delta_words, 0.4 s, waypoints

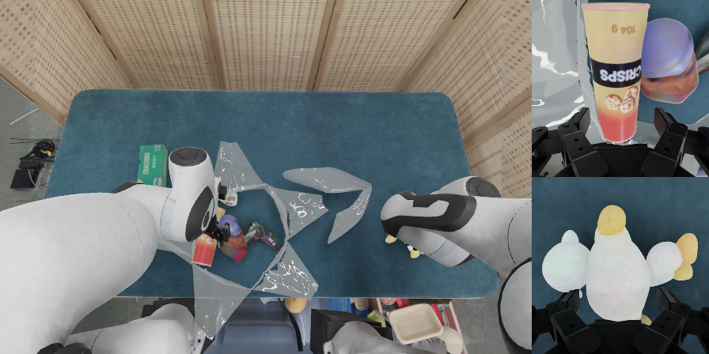R 415 837 163, 0 100 0, 9 0 -100, 85. L -158 806 116, -5 93 -35, 98 -2 -19, 72. Camera 881, 1 94 35, 100 -1 0

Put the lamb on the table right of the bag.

R tipaway 0 close 1 L left 6 down 30 near 10 tipleft 1 open 1
